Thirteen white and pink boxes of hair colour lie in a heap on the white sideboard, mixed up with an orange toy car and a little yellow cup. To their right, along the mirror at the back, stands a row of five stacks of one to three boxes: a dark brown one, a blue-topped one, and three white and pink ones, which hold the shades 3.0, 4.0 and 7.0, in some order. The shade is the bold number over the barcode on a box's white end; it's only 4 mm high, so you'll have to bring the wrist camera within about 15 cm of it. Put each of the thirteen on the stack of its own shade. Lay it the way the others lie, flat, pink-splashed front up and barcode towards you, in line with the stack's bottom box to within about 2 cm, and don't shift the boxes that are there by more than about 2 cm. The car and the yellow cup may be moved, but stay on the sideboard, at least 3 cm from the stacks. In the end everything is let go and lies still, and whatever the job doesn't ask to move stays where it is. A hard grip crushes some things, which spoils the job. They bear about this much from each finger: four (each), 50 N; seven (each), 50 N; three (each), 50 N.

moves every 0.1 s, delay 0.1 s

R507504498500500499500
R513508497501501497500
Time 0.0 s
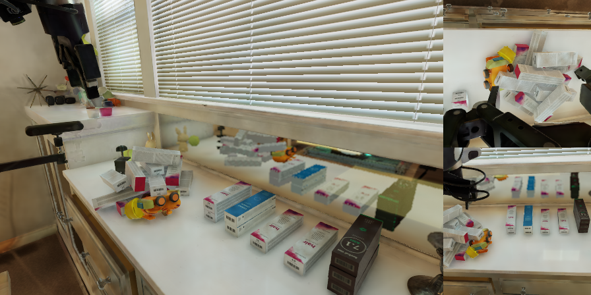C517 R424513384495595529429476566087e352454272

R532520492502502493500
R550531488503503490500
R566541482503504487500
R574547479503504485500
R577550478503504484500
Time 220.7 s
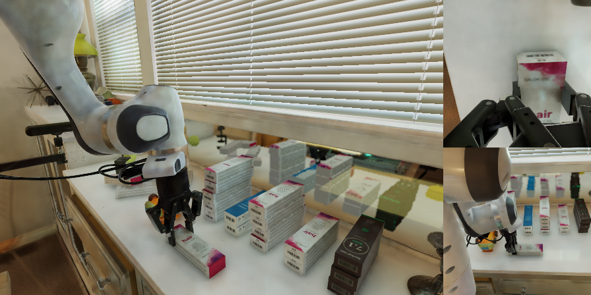C517 R471597376509599489573501568046e406450323

R499503502500500500460
R499503502
R499503502
R499503502
R499503502
R499503502
R499503502
R499503502
R499503502
R499497502
R499491503
R498476504
R497460504
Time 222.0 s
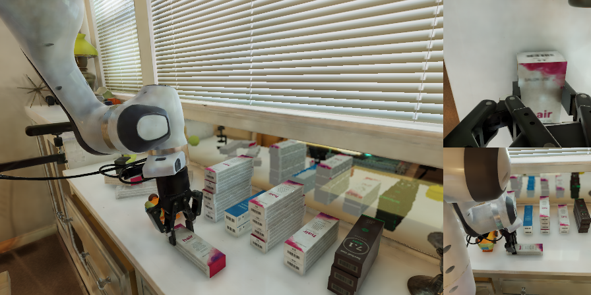C517 R472596377510599489573500568046e405450323

R497439505500488501490
R495422506500476501490
R495417506500464502490
R493420505499458502490
R493429505499454502490
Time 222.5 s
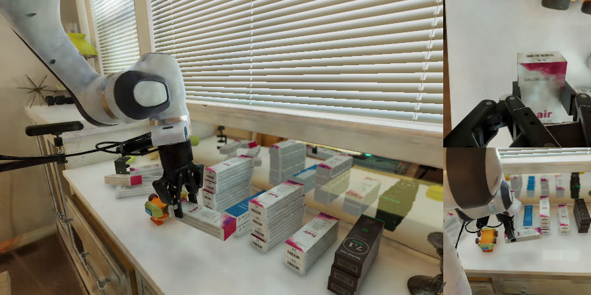C517 R475576381514599493552499586046e397446317

R493437506499453502490
R494443507499452502490
R496446508499452503490
R498447510499451503490
R500447513500451503490
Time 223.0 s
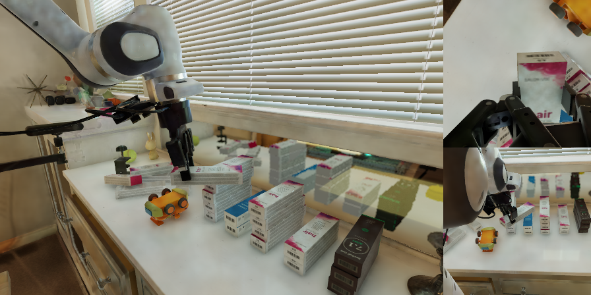C517 R477558385516599499501501600046e388444311

R503455519500454503490
R506463524500456503490
R508483528500461503490
R511501531500464503490
R510511526500473504490
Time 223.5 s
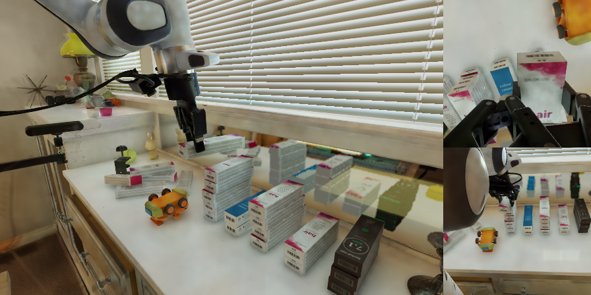C517 R482546394515599507446502584046e389444311

R509514522500480504490
R506507516501487503490
R503499511502492502490
R499494507502495501490
R497491505503496501490
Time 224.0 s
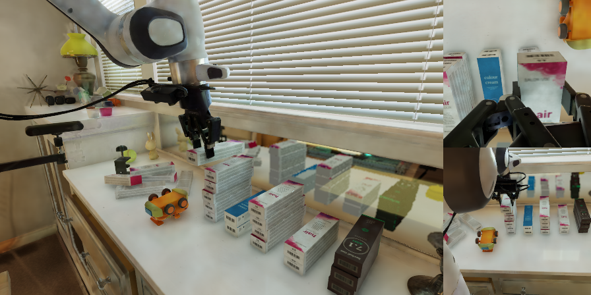C517 R485552398512599507434502575046e395446317

R496491504503497501490
R495491504503497501490
R496492502502498501490
R496493500
R496495498
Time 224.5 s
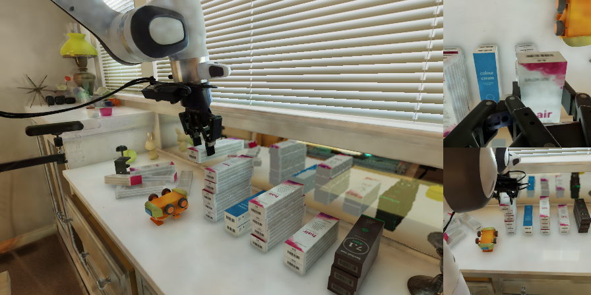C517 R485550400511599510432500573046e395446317

R496497497
R496499497
R496501497
R496502497
R497502497
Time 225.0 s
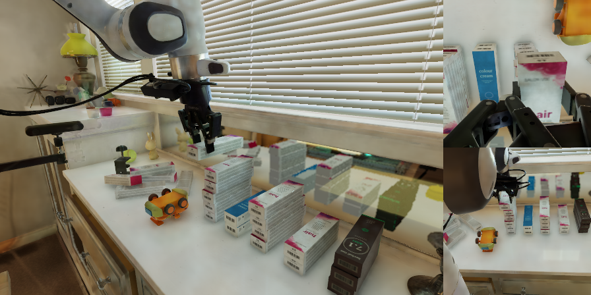C517 R484549400511599510432500573046e395446316

R498501498
hold
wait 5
R506502496
R512504492
R530508480
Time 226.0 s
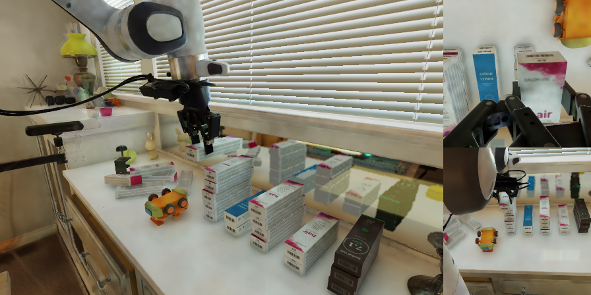C517 R485549398510599509432500573046e395446316

R545512471
R561517462
R573521459
R581523461501500498490
R584524463
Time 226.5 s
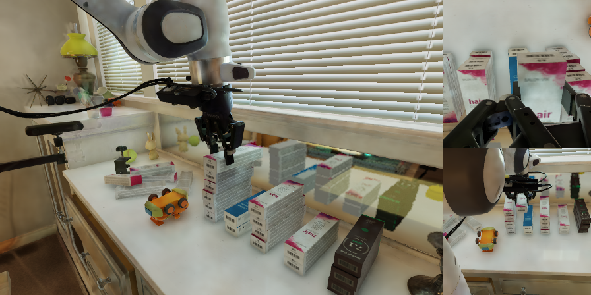C517 R501553382510599509433500574046e401447316

R584527465
R584529465
R583536467
R581543468500500498490
R567552478
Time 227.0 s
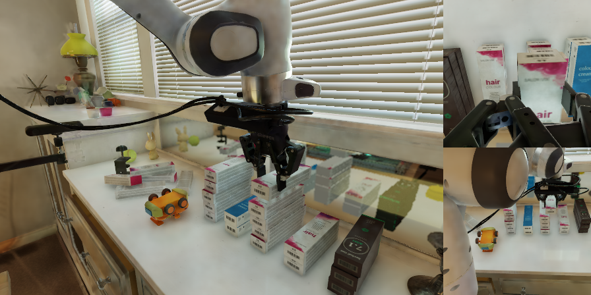C517 R526561365510599509433500575046e415454320

R553558486
R537554497
R525546504
R518533507
R515522507501498498490
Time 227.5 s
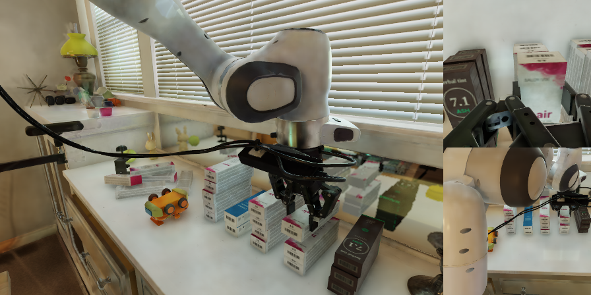C517 R536577359510599508434501575046e426461323

R514513506502499498490
R514508505502499498490
R513507504
R513507504
R512507504
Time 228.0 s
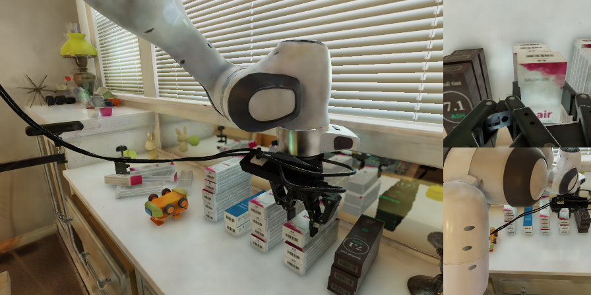C517 R536580360510599508434501575046e428463324

R512508504
R511507503501499498517
R508506502500499499517
R504504501500500499517
R501501501500500500511
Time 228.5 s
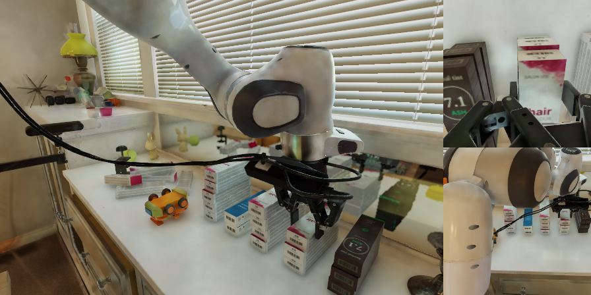C517 R540582361512599510433501574061e430464324

R499495500
R498490499
R496477498
R493466497
R480450505500505504500
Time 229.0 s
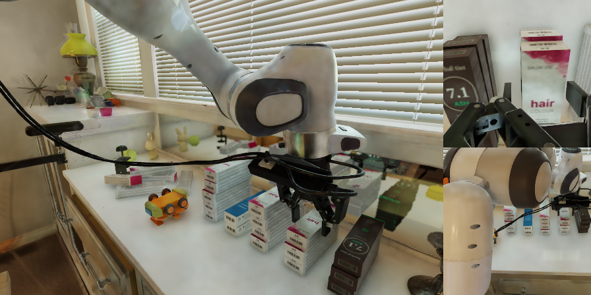C517 R542579362514599510433502574063e429464324

R468437513501511507500
R454432524502519510500
R445432533503525512500
R441438537504531514500
R440444537504535516500
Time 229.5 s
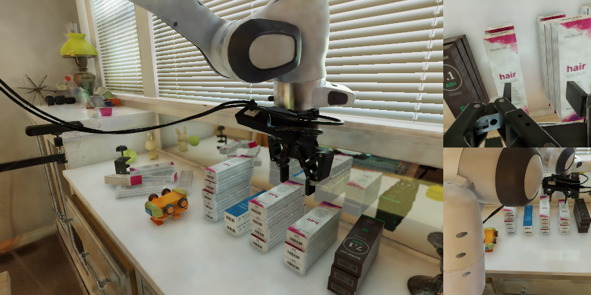C517 R531557373507599514450492586063e421457322

R441451536505538518500
R443455535505540519500
R443465535505541519510
R442472536505542520510
R440485538505543520509
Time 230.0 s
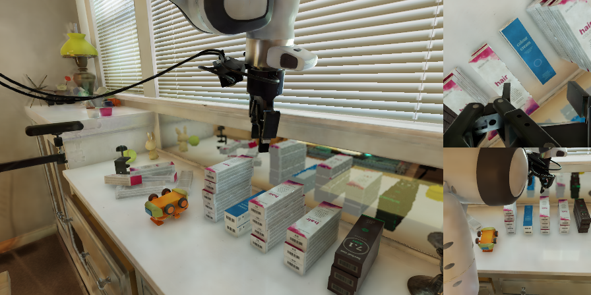C517 R514540390495597523499476597073e413453321

R438495538505543520500
R437508535505543520500
R438517534505543520500
R440526531505543519500
R442532529505543519500
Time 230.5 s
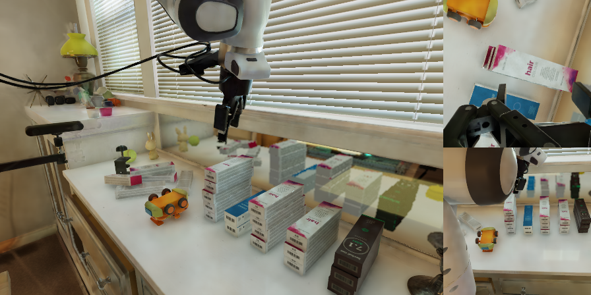C517 R496542409487592538552474581074e407451322

R443538527505543519500
R444542526505543519500
R445548525505542518500
R445551524504541518500
R446555524504537516500
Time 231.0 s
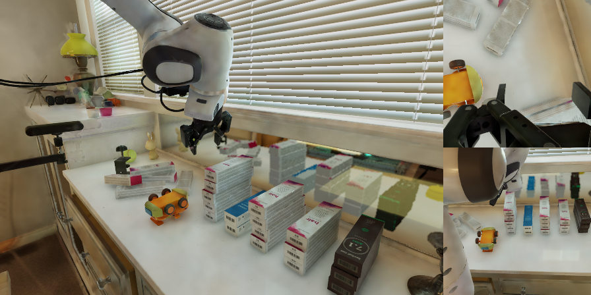C517 R480558425491584553590484541074e404450325

R449558525503535516500
R455556523502528513500
R462552521500523511500
R473539514499516507500
R482527509499510505500
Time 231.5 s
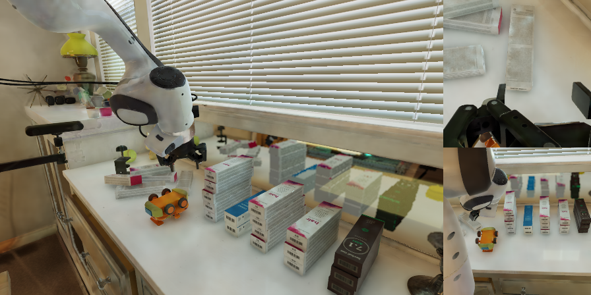C517 R464577435497581559600497508074e405453332

R490513505500506503500
R497504502500504501500e495501506
Re494500504
hold
R497500499
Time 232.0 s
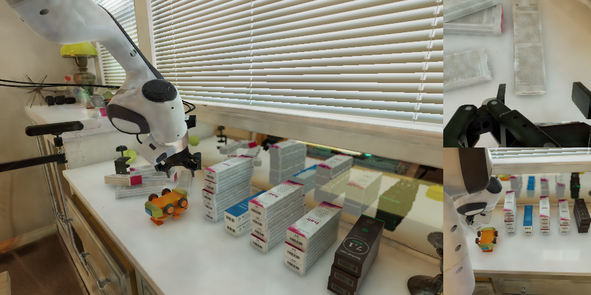C517 R463581437498581559600500503074e405455336

R497500498
R497500498
R498500497
R498500497
R498500497
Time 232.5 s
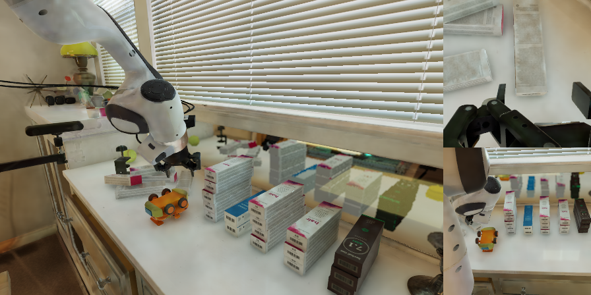C517 R462581437499581559600499503074e405455337

R498500497
R498500497
R498499498
R498499498
R499498499
R499498499
R499497499
R499498500
R499498500
